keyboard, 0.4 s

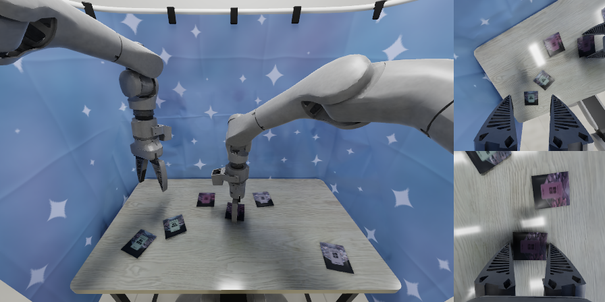R 37 584 495, 0 100 0, 12 0 99, 96. L -270 405 463, -7 99 -14, 90 0 -43, 101. Base. Camera 596, 0 50 86, 100 0 0

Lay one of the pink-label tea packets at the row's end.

R> d1 r1 w1 x8 L> x1
